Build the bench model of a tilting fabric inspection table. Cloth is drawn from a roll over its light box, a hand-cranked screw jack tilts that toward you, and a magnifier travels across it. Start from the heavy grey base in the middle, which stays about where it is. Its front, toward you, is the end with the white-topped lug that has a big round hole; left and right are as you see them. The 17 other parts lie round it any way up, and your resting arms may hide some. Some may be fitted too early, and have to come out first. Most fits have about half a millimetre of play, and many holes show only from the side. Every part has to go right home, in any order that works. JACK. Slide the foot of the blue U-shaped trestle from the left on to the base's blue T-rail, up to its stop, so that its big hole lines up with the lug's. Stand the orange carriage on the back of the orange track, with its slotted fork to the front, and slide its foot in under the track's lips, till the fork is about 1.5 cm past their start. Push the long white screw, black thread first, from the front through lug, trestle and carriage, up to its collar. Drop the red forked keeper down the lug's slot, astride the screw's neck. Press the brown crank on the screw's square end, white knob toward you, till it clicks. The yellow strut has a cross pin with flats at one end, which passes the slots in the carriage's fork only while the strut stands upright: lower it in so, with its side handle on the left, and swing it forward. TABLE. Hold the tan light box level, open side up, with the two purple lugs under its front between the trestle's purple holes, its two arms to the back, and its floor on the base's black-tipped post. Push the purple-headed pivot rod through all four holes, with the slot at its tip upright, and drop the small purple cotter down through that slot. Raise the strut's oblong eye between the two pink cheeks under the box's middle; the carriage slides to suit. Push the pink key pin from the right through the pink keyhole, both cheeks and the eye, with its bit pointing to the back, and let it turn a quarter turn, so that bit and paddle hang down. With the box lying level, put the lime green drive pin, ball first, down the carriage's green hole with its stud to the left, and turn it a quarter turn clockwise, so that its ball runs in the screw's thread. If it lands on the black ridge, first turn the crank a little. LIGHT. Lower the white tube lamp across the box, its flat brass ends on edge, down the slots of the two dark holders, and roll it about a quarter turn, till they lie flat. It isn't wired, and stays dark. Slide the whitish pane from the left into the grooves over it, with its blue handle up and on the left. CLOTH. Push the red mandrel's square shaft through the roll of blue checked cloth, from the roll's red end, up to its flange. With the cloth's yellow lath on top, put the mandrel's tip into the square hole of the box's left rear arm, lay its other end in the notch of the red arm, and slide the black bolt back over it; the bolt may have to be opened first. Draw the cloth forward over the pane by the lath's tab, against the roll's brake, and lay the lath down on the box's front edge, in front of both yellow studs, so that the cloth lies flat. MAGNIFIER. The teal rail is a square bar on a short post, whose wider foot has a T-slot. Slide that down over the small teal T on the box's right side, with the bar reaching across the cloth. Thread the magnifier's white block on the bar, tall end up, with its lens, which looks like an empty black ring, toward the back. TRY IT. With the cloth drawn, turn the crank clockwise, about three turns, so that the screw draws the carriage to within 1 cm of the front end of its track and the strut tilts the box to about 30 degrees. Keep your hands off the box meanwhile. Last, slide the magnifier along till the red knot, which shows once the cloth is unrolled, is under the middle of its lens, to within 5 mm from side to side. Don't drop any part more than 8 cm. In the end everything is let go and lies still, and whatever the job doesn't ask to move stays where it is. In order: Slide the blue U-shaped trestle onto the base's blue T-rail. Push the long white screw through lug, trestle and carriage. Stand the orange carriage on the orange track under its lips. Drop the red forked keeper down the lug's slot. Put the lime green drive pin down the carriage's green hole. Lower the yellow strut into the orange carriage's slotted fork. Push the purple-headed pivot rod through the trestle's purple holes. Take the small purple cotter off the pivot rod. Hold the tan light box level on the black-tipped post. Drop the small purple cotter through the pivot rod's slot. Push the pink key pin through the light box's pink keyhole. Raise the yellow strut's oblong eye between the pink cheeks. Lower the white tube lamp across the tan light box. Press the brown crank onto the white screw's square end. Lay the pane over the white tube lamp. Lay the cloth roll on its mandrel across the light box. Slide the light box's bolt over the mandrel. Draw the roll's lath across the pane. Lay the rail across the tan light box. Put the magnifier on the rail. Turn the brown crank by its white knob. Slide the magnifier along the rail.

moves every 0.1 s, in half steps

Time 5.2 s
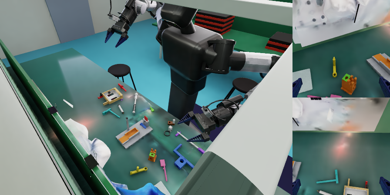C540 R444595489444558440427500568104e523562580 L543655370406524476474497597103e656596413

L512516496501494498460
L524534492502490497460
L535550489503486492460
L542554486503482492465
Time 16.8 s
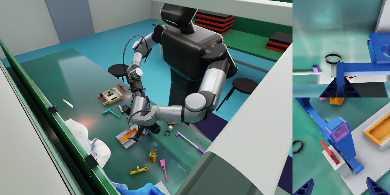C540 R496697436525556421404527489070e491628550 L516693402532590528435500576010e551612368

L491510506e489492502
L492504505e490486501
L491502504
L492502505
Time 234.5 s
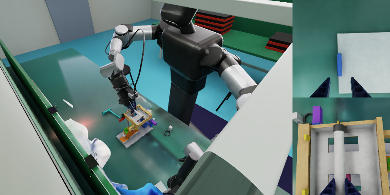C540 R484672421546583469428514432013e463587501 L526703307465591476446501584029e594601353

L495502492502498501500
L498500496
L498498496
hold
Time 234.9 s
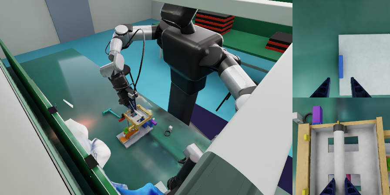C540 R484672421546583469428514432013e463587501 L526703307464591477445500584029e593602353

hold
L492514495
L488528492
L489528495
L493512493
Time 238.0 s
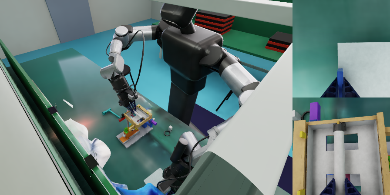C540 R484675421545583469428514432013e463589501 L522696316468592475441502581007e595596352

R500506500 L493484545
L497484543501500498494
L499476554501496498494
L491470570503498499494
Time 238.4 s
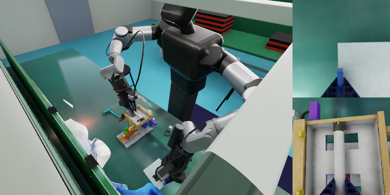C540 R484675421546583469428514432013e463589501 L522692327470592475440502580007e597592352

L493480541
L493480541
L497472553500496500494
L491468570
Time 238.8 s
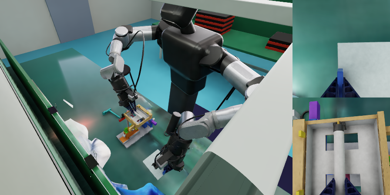C540 R484675421546583469428514432013e463589501 L522688337471593476438501579007e598590352

L492478542
L493480541501500503494
L497474553501496503494
L494470569503498502494e502508501
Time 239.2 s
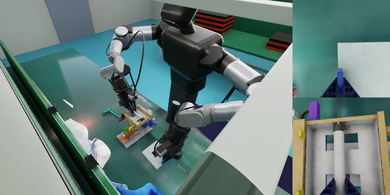C540 R484676421546583469428514432013e463589501 L521683348471592476437500577007e598589352

L494480539e502510501
L497484543501498503494
L500478557
L495474575501498503494
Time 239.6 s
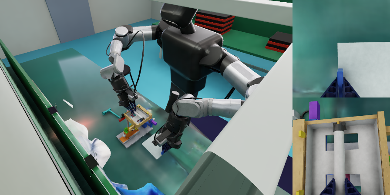C540 R484676421546583469428514432013e463589501 L521680357471592476435500576007e597590352

L493480541
L495480542
L497476553496496502494
L493474564
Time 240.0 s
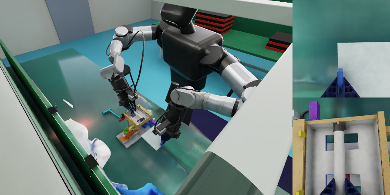C540 R484676421546583469428514432013e463589501 L521675368470591473433500574007e593594351

L497482546499500502494
L493490533
L491496532499498502494
L491496532
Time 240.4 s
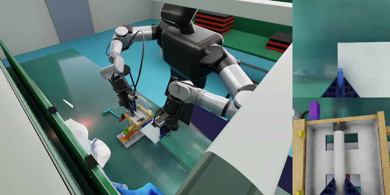C540 R484676421546583469428514432013e463589501 L520673375469591472432500573007e588598352

L494498525499500502494
L493498519
L496498517
L496496514
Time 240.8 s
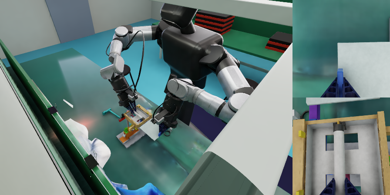C540 R484676421546583469428514432013e463589501 L519672379469591472432500573007e584601353

L495498511499498502494
L495498511
L497498512
L498498511
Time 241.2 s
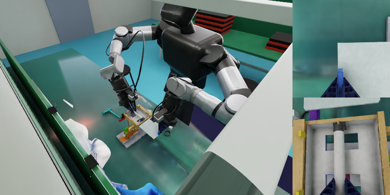C540 R484676421546583469428514432013e463589501 L518672381469590471431499572007e582602353

L498500506
Le492490497
Le492488497
hold
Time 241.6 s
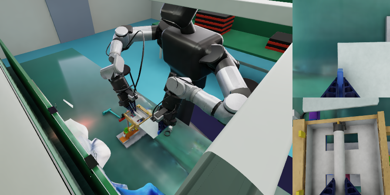C540 R484676421546583469428514432013e463589501 L518672382469590471431499572007e581601353

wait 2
R500502500
R500506500
R500508500
R500508500
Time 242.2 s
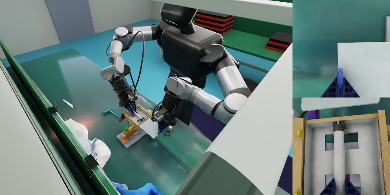C540 R484677421546583469428514432013e464590501 L518672382469590471431499572007e581601353

R500504500
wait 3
R500504500
R500508500
R500512500
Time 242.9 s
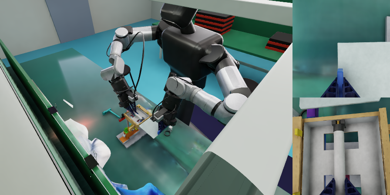C540 R484678421546583469428514432013e464591500 L518672382469590471431499572007e581601353

R500508500
hold
hold
hold
hold
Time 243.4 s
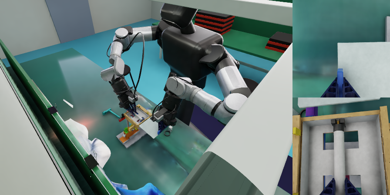C540 R484679421546583469428514432013e464591501 L518672382469590471431499572007e581601353

R498500499492500509490
R498500499481500519490
R502500504477498521490
R504500505479498522490
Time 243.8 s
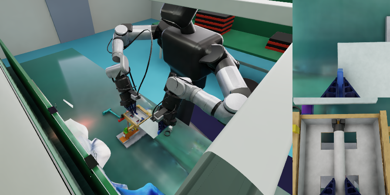C540 R483679420534584457427495432013e462588507 L518672382469590471431499572007e581601353

R504500505479498522490
R506500506479498522490
R506500506479500522490
R506500506479498522490
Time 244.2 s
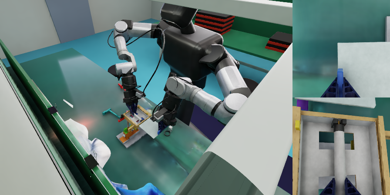C540 R482679420519580443430470435013e462584513 L518672382469590471431499572007e581601353

R506500506490498512490
R507500504
hold
hold
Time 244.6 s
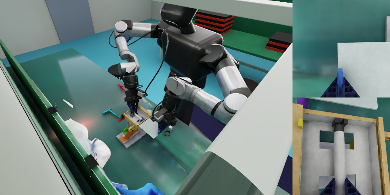C540 R483679420517579441432466435013e462585515 L518672382469590471431499572007e581601353

hold
R500500500500500500514
R500500500500500500506
hold
hold
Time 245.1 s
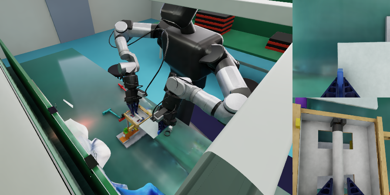C540 R483679420517579441432466435020e462585515 L518672382469590471431499572007e581601353

hold
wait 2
R502500501504500493500
R502500501509500489500
R494500498516500486500
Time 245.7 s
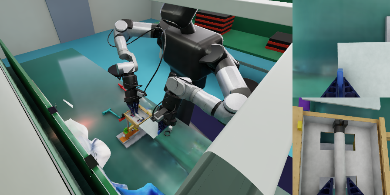C540 R484679421523581446430475433019e462584513 L518672382469590471431499572007e581601353

R494500498520500480500
R490498496521502478500e502522475
R492498495521502478500
R494498494521502478500
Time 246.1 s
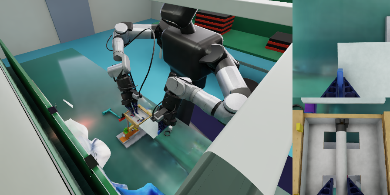C540 R484679421537584460428498430019e462587506 L518672382469590471431499572007e581601353

R494500494521502478500
R495500497522502476500
R493500496524502477500
R492500495523502479500
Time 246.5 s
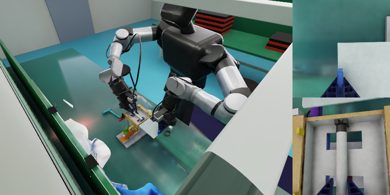C540 R485679421552582475430523432019e466592495 L518672382469590471431499572007e581601353

R493500496521504478500
R492500497521504478500
R492502497521502478500
R492500495513504487481
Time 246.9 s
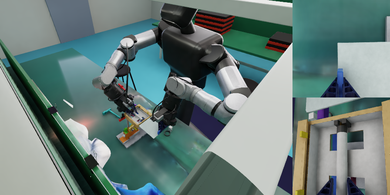C540 R485678421564576486436542436019e473599480 L518672382469590471431499572007e581601353

R490502496504506498481e519508474
R494500498500502500487
R497500501502500501487
R498500499502500501487
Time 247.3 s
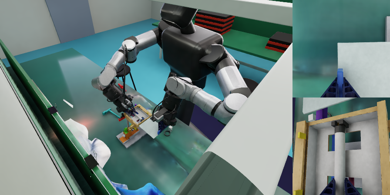C540 R484679421565575486435545438013e475599478 L518672382469590471431499572007e581601353

R497500501496500507490
R498500499490500512490
R501500503484498518490
R505500503480496520490
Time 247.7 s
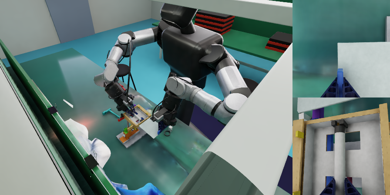C540 R483679420556580478430531435013e468594488 L518672382469590471431499572007e581601353

R506500506479496522490
R507502504479498522490
R507500504478498524490
R505500503478498524490
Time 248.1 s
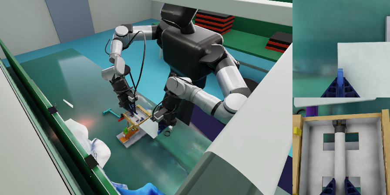C540 R483679420541584464427507432013e463587501 L518672382469590471431499572007e581601353

R505500503479498522490
R507502504479498522490
R504502505479498522490
R504502505479498522490
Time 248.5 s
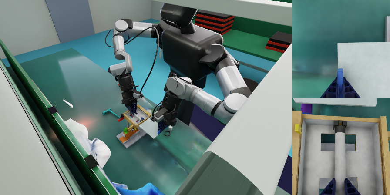C540 R483679420527582450428482433013e462582509 L518672382469590471431499572007e581601353

R504502505481498523490
R504502505481498523490e498522541
R503502507489498514490e496538540
R501502503495502504490e499524521
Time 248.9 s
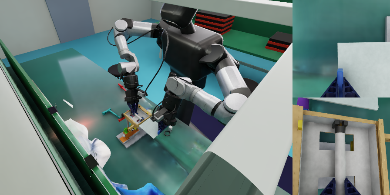C540 R483679420517579441432466435013e462582514 L518672382469590471431499572007e581601353

hold
R497504501
R497504501
R497502501
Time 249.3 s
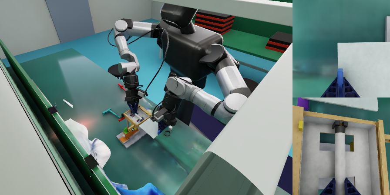C540 R483679420517579441432466435013e462583514 L518672382469590471431499572007e581601353

hold
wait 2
R497502501500500500514
R499500502500500500505
R500500500
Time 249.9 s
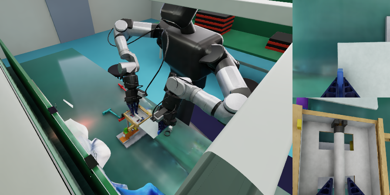C540 R483679420517579441432466435019e462583514 L518672382469590471431499572007e581601353

hold
hold
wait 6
R496482514 L491502506
R492468523 L484504511500502500494
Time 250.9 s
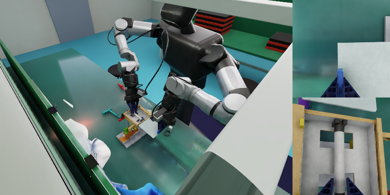C540 R482676422517579441432466435018e462581516 L517672383468590471431499573007e580602353

R495476518 L486504508
R499482516e502502530 L493502503
R498480518e502504534 L496502502
R498480515 L495502504e485486498
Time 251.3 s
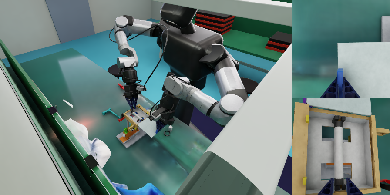C540 R481672425517579441432466435018e462579521 L515673384468590471432499573007e578603354

R500484512 L495500504e485482498
R498488511 L496500500
R498494506 L493500503
R500498504 L493500507
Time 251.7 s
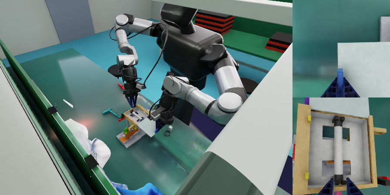C540 R481670427517579441432466435018e463578523 L514673385468590471432499573007e575601354

L493500507
Re500510507 L494502506e483490501
Re500510507 L493502507e480488502
L494500506
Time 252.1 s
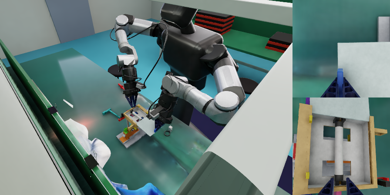C540 R481670427517579441432466435018e463578524 L513673386468590471432499573007e573600354

L495500504
hold
hold
hold
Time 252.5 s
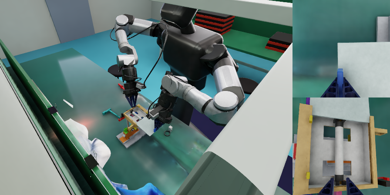C540 R481670427517579441432466435018e463578524 L513673386468590471432499573007e572600354

hold
hold
L503498495
L505498492498502499494
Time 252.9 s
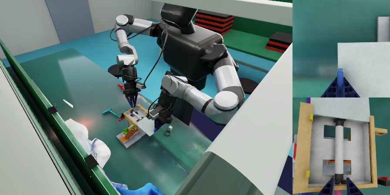C540 R481670427517579441432466435018e463579524 L513673386469590471432500573007e573600354

L508498491
L507498493
L508498491
L507498493500502500494
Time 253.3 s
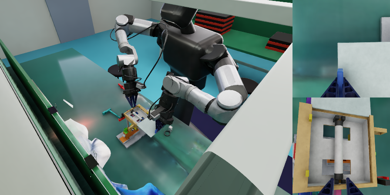C540 R481670427517579441432466435018e463579524 L514672384469590471433501574007e575598353

L505498496e505482496
Le499486497
hold
hold
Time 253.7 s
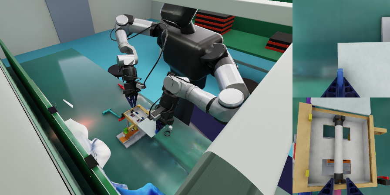C540 R481670427517579441432466435018e463579524 L515672383468590471433500574007e575596353

hold
L502502501
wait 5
L497502505
L495502508
L490500508
L489498507
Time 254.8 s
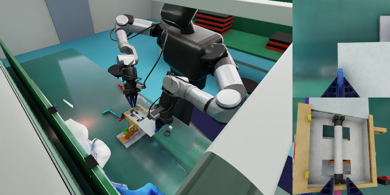C540 R481670427517579441432466435018e463579524 L514673385468590471433500574007e573597353

L492498505
L492500505
L491500506
L491498506e485490502
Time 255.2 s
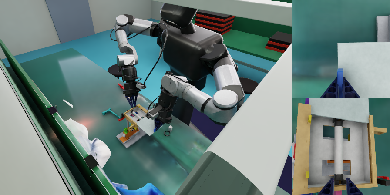C540 R481670427517579441432466435018e463579524 L513673386468590471433500574007e571598354

L496498502e488488500
hold
hold
hold
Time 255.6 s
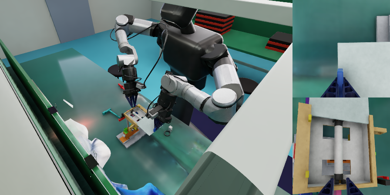C540 R481670427517579441432466435018e463579524 L512673387468590471433500574007e570597354

hold
hold
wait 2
L493500507
L488500519
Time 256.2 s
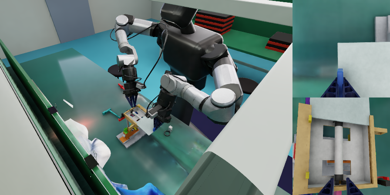C540 R481670427517579441432466435018e463579524 L511673388468590471433500574007e569597355

L482502524
L481502523
L482500521
L490500512e475488506
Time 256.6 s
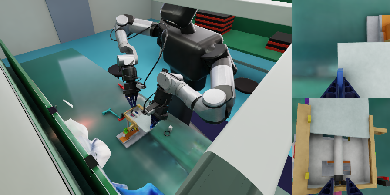C540 R481670427517579441432466435018e463579524 L508673392468590471433500574007e563599357

L492500509e478482505
L490500508
L490500512
L491500511
